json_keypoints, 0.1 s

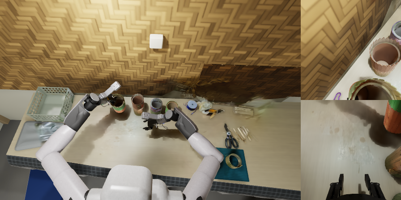R 462 -14 133, 1 66 -75, 100 -1 0, 45. L 616 206 253, 56 -28 -78, -70 -66 -27, 8. Camera 52 -47 1259, 48 0 -88, 3 -100 2
{"right": {"points": [461.0, -93.1, 222.5, 430.0, -13.2, 132.4, 494.8, -14.1, 132.6]}, "left": {"points": [548.6, 240.0, 346.7, 606.1, 196.9, 249.6, 625.8, 215.3, 257.1]}}

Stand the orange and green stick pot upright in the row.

{"right": {"points": [461.2, -93.0, 222.6, 429.5, -13.1, 132.6, 495.6, -14.0, 132.8]}, "left": {"points": [580.6, 246.6, 345.7, 630.7, 203.7, 245.0, 644.4, 218.1, 247.6]}}
